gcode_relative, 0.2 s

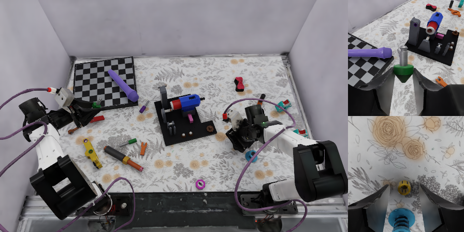R 249 -229 21, 33 33 -88, 72 -69 1, 46. L 299 322 236, 65 -76 -9, -76 -65 1, 29. Camera -181 24 963, 51 2 -86, 0 -100 -2

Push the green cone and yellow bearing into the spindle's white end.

T1 G91 G1 X0.5 Y0.4 Z0.4 A0.0 B0.0 C0.0 S44.9
T2 G91 G1 X0.2 Y0.2 Z0.3 A0.0 B0.0 C0.0 S15.2
